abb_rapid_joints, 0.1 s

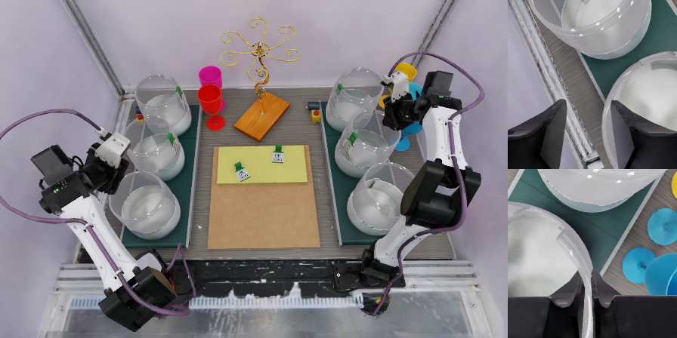R joints -19 100 90 -45 -29 -44, 429 -387 188, 63 30 -72, 52 -85 10, 7. L joints 40 55 64 -59 38 63, 234 393 248, 78 -16 -60, -44 -83 -35, 41. Camera -169 8 955, 49 2 -87, -1 -100 -2
T_ROB_R: MoveAbsJ [-19.1,100.2,90.1,-45.4,-29.0,-43.6], vmax, fine, tool0;
T_ROB_R: g_MoveTo 7.2;
T_ROB_L: MoveAbsJ [39.8,55.1,63.8,-58.8,38.5,62.7], vmax, fine, tool0;
T_ROB_L: g_MoveTo 40.8;

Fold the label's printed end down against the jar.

T_ROB_R: MoveAbsJ [-19.3,100.1,90.2,-45.2,-28.3,-43.3], vmax, fine, tool0;
T_ROB_R: g_MoveTo 0.0;
T_ROB_L: g_MoveTo 40.2;
